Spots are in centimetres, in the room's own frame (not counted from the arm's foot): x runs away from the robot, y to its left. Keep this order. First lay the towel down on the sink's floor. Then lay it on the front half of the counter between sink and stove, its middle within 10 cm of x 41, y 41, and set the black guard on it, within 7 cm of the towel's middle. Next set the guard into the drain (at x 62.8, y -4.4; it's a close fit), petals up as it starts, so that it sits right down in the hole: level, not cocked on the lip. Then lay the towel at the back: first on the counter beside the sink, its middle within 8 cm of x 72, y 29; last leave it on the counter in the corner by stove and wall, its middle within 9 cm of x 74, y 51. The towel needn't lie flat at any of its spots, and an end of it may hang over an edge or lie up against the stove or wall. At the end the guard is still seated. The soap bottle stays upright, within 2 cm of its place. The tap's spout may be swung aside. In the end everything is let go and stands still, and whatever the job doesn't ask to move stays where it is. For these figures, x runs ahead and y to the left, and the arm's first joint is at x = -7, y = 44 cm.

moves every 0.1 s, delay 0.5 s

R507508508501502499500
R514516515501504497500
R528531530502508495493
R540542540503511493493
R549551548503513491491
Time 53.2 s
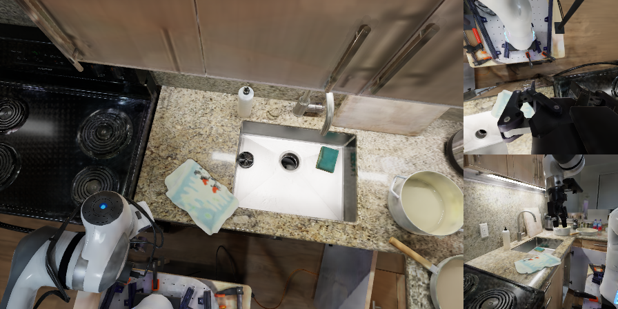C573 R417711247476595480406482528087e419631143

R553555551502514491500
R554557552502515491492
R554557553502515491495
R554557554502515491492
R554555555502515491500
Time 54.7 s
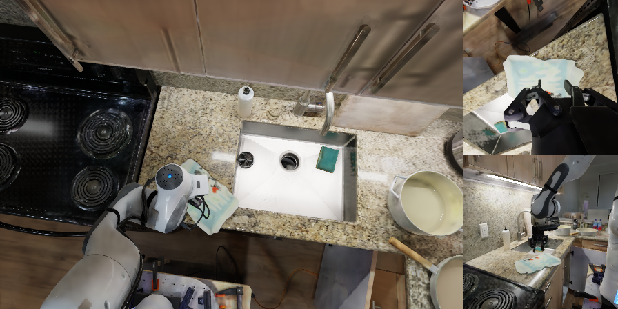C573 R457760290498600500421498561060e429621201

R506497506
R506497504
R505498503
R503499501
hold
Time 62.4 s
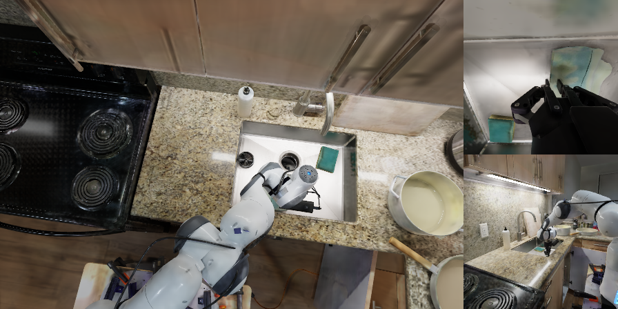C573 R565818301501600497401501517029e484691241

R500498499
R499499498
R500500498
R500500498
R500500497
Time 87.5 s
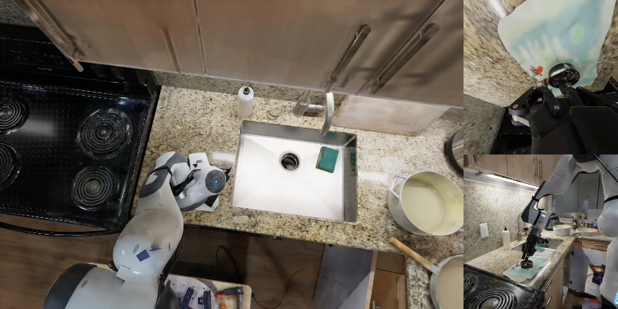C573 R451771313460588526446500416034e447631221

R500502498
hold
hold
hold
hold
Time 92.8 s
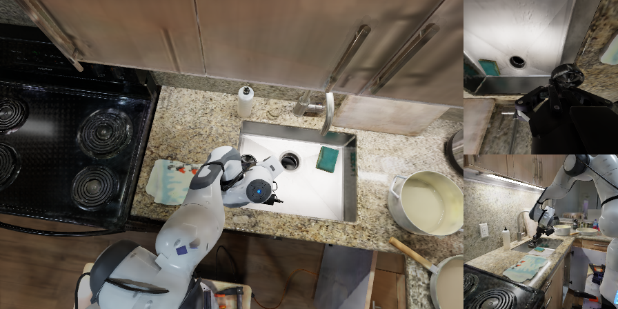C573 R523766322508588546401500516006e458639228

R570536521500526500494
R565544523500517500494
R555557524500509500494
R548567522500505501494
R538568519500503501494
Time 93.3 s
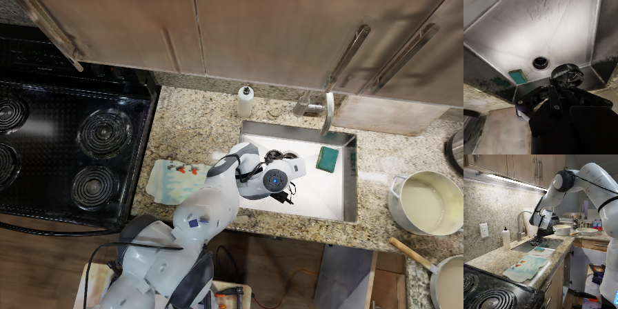C573 R554773325527588538418500557006e463656241

R530565516
R523555513
R517547511
R514529508
R512514506
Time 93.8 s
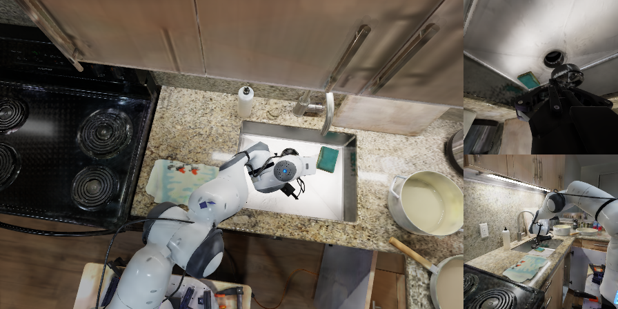C573 R571791331534588533430501571006e468679251

R512503504
R511497502
R510496500
R508498498
R505500498
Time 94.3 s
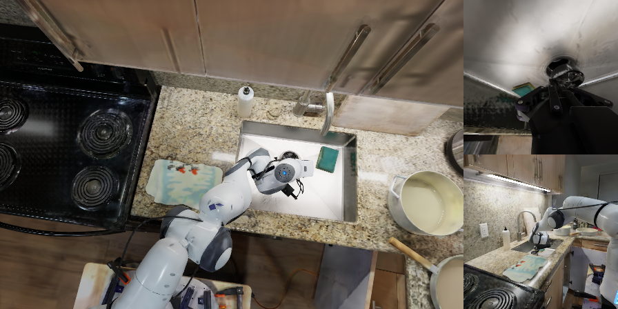C573 R575810334535588533430501571006e472701252

R501502499
R498502501
R497502501
R498500501
R498499501
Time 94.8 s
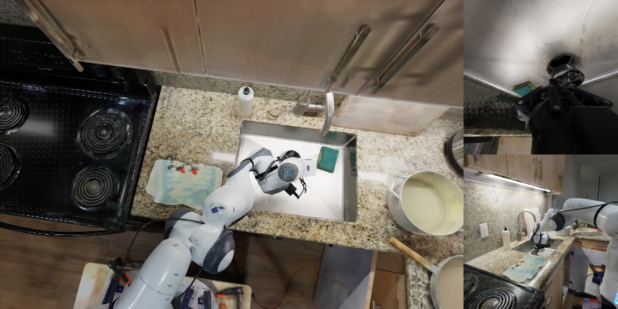C573 R578810334534588533431500572006e474704250

R498499501
hold
hold
hold
hold
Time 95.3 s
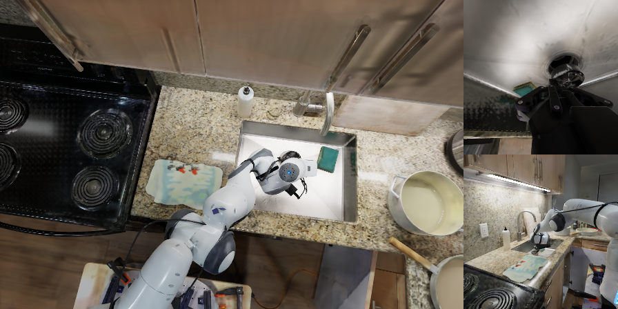C573 R578811334534588533431500572006e474705250

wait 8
R501507499
R502515500
R502519500
R503522501
R504521504
R505519505
R505518506
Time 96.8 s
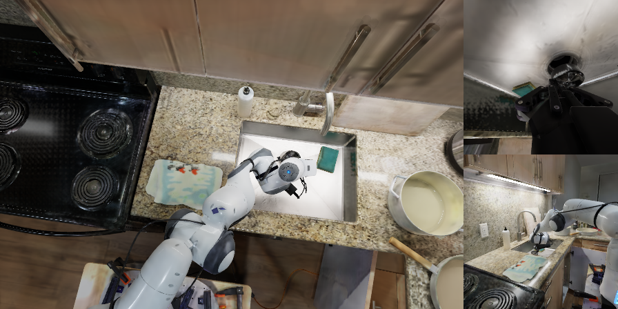C573 R578811335534588532431500572006e474705250

R505517505
R504517504
R503517503
R503514502
R502514501
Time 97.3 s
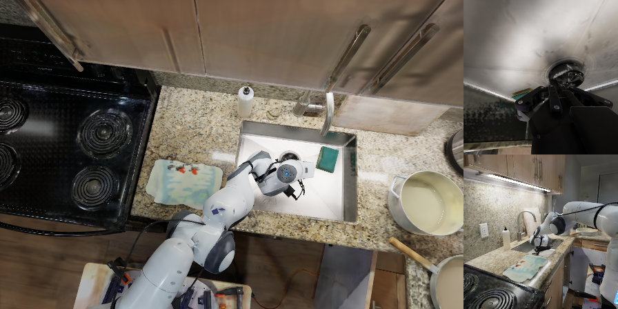C573 R577817333534589531432500573006e474710249

R501513500
R501512500
R500512500
R501511500
R501509500
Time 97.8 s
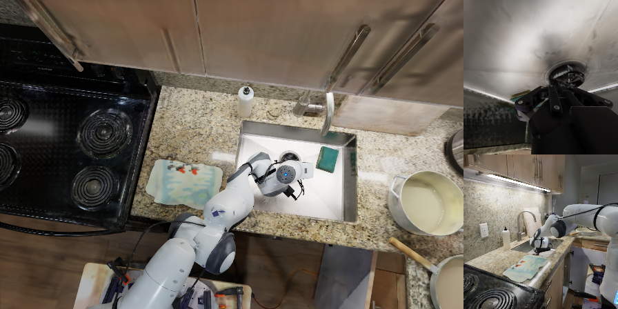C573 R578820334534588532432500573006e475714248

R500507500
R499505500
hold
hold
hold
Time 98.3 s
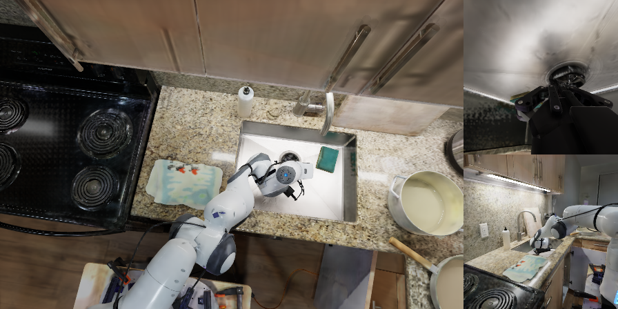C573 R578821334534588532432500573006e475716248

hold
hold
R500499500503499497494
R501498501506499493494
R501498501506499493494
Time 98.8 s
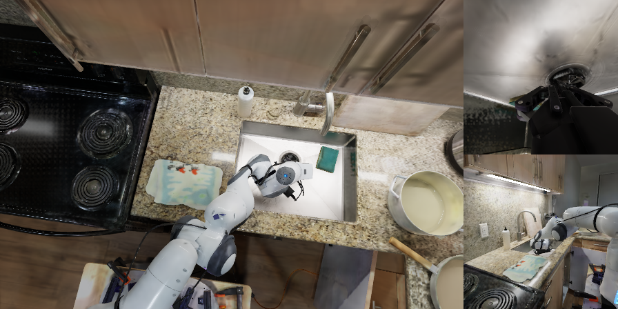C573 R578823334534588533431500573006e475719247

R501497501505500495494
R501496500503500497520
R501496499503500498520
R501496499503500498519
R503497496502501498509
R505497493
R505497493
R505497493
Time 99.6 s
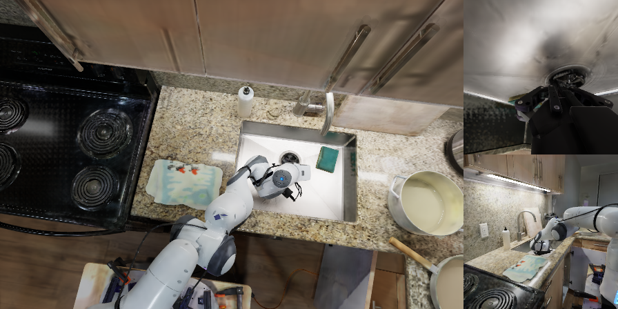C573 R578824335538585536430500572012e475719247

R504497493
R502498494
R500499495
R500500496
R497500499
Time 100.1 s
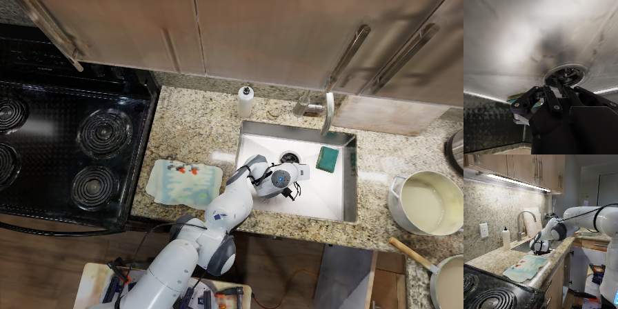C573 R577823336538584538430500572026e475719247

R496500501
R495500502
R495500503
R495500503
R495500503
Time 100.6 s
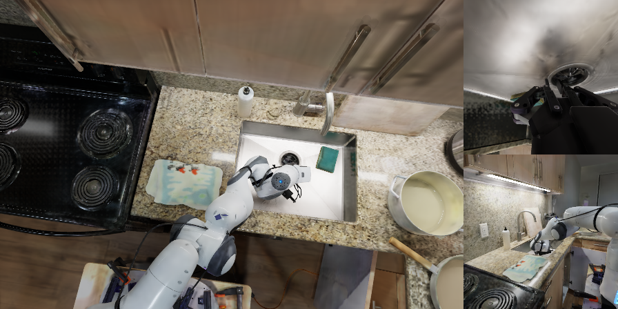C573 R579823334540583538431501573026e475719247

R495500503
R496500504
R497500503
R498500503
R499500502
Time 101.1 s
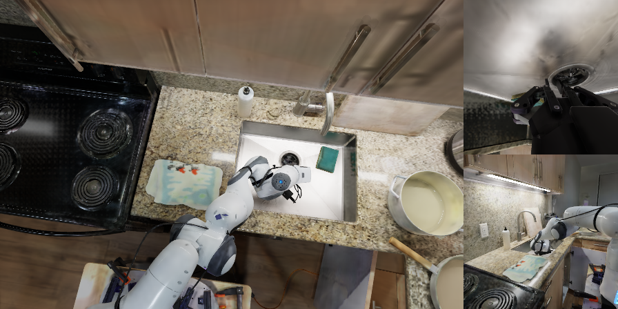C573 R579823334540584537431501573026e475718247

hold
hold
hold
R500485501
R500471501
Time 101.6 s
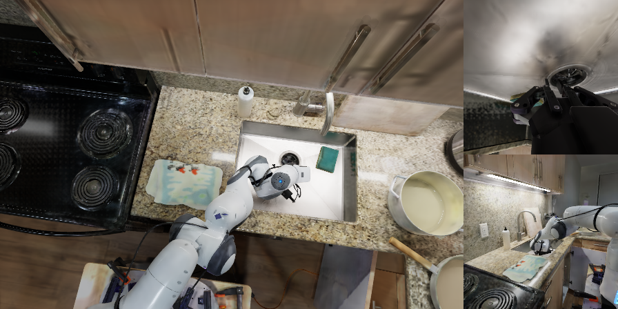C573 R578823334540584538431500572026e475717248

R497444499499499501500
R496420497498498502500
R485405490494496505500
R473401482490494509500
R461404473486493512500
R456408466484493512500
R446419461483492511505
R438429459484492510505
